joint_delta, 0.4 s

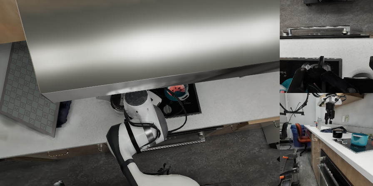R joints 3 -1 9 -124 -3 116 15, 488 94 143, -11 -7 -99, 1 100 -7, 88. Camera 333 131 1084, 31 -4 -95, -15 -99 -1

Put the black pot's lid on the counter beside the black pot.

R517619509637498513585500
